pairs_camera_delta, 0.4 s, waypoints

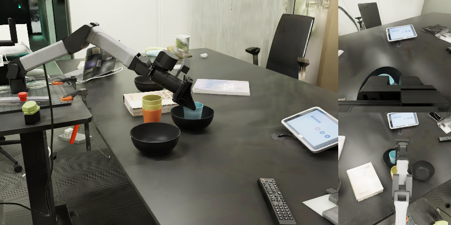R 89 -18 1323, 87 48 16, -7 44 -90, 2. Camera 556, 0 -93 -36

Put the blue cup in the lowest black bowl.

position x=-1 y=-4 z=+4 rotation rx=+0.1 ry=+0.0 rz=+0.0 grip=-2
